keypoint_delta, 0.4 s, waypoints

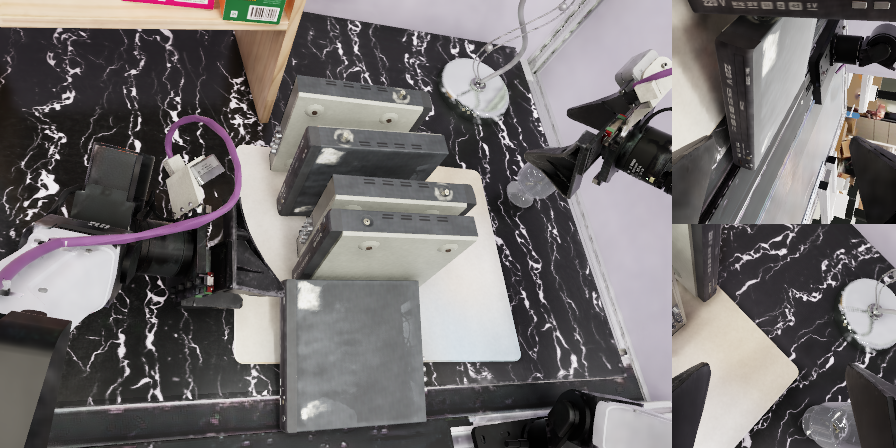R 436 448 425, -59 40 70, 64 -29 71, 87. L 80 591 222, 91 39 16, 41 -91 -10, 86. Camera 697, 26 85 46, 96 -29 0

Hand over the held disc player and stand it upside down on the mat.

R500500500497501497503499503 L513531500500486500504497505
